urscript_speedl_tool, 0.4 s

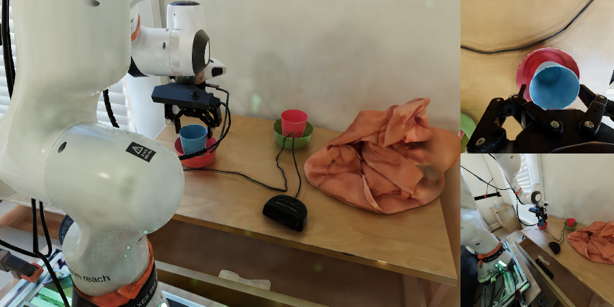R -98 556 836, 1 100 1, -96 0 28, 88. Camera 630, 0 60 80, 100 0 0

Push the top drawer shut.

speedl(in_tool([0.026, -0.020, -0.093, -0.04, 0.01, 0.00]), a=5)
rq_move(28)
